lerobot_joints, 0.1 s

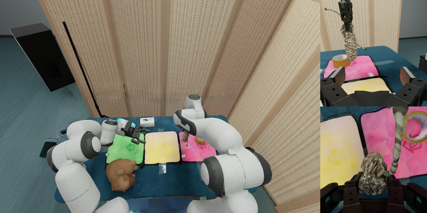R joints -19 2 23 -123 -2 125 -29, 542 -215 245, 0 -2 -100, -18 -98 2, 34. L joints 34 36 -30 -112 -56 95 97, 517 76 202, -25 -96 -13, -97 26 -2, 85. Camera -96 10 1159, 69 -3 -72, -3 -100 2
{"right_j1.pos": -18.8, "right_j2.pos": 2.2, "right_j3.pos": 23.0, "right_j4.pos": -123.2, "right_j5.pos": -2.2, "right_j6.pos": 125.2, "right_j7.pos": -28.8, "right_grip.pos": 40, "left_j1.pos": 34.4, "left_j2.pos": 35.8, "left_j3.pos": -30.4, "left_j4.pos": -112.1, "left_j5.pos": -56.0, "left_j6.pos": 94.6, "left_j7.pos": 96.6, "left_grip.pos": 100}

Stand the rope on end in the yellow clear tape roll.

{"right_j1.pos": -20.4, "right_j2.pos": 7.1, "right_j3.pos": 21.5, "right_j4.pos": -119.0, "right_j5.pos": -3.0, "right_j6.pos": 125.6, "right_j7.pos": -35.2, "right_grip.pos": 0, "left_j1.pos": 37.5, "left_j2.pos": 28.5, "left_j3.pos": -28.7, "left_j4.pos": -117.6, "left_j5.pos": -52.8, "left_j6.pos": 92.8, "left_j7.pos": 96.9, "left_grip.pos": 100}
